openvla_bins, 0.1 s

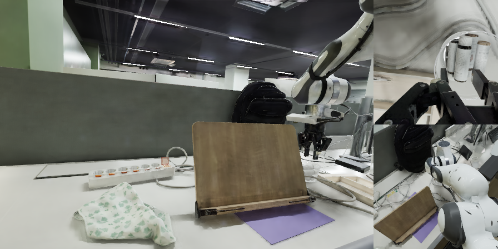R 540 135 801, -5 99 12, -27 -13 95, 40. Camera 308, 7 -99 -12

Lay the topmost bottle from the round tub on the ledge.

128 128 128 128 128 128 115
